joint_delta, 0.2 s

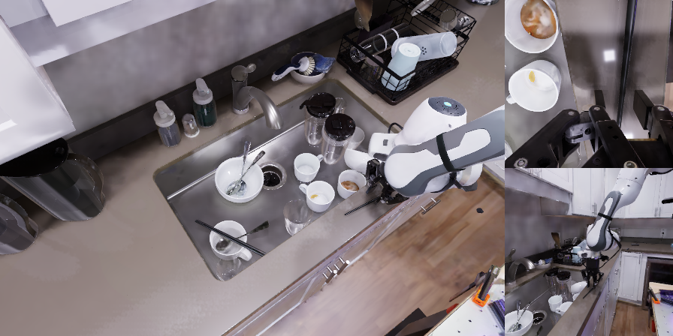R joints -26 18 14 -144 9 161 -102, 450 -75 20, 1 13 -99, -99 13 1, 34. Camera 288 442 841, 44 -30 -85, -56 -83 0

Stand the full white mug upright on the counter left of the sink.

R494467508495513477502499
